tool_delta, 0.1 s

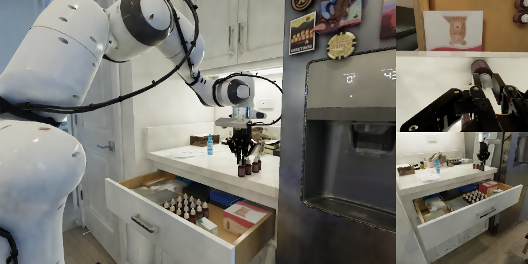R 174 216 813, 0 100 0, -72 0 69, 19. Camera 278, 0 12 99, 100 0 0

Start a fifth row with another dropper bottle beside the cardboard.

R500500500500500500481
